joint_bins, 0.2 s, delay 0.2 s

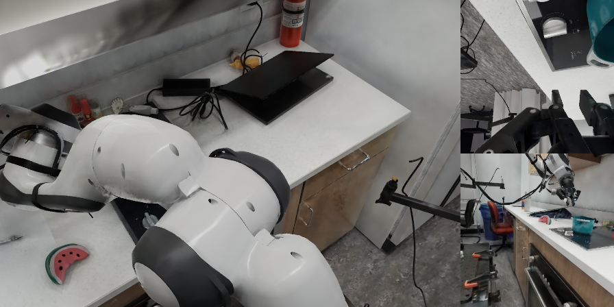R joints 11 30 7 -85 -39 84 133, 600 9 352, -22 -67 -71, 95 -31 0, 26. Camera 5 185 1077, 55 -39 -74, -57 -82 0

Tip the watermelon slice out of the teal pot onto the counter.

done
